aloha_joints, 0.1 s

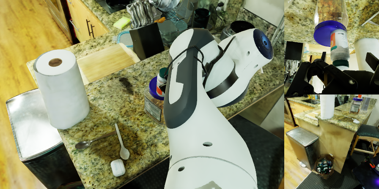R joints -22 8 0 -96 39 116 -78, 670 -130 259, 46 43 -77, -67 74 1, 88. Camera 150 -5 825, 64 -4 -77, -7 -100 0
[-0.385, 0.132, 0.004, -1.678, 0.678, 2.029, -1.358, 1.00]

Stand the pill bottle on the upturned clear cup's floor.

[-0.375, 0.168, 0.014, -1.674, 0.694, 2.089, -1.372, 1.00]
